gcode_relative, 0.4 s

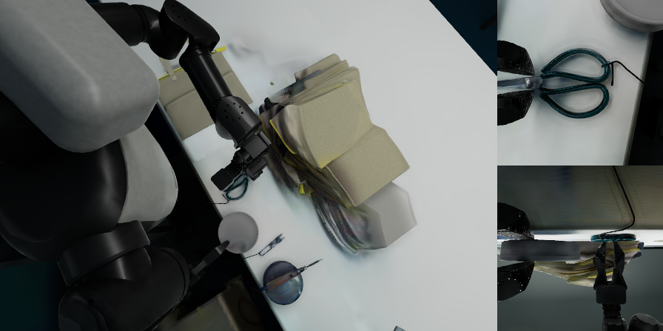R 88 -248 31, 98 18 0, 0 0 100, 29. L 268 -80 16, -7 -2 -100, -18 98 0, 19. Camera 184 -223 883, 11 18 -98, 86 -51 0

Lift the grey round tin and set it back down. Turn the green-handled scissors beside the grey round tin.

T1 G91 G1 X0.2 Y1.3 Z-14.3 A0.0 B-0.1 C-0.2 S0.0
T2 G91 G1 X0.0 Y0.0 Z0.0 A0.0 B0.0 C0.0 S0.0
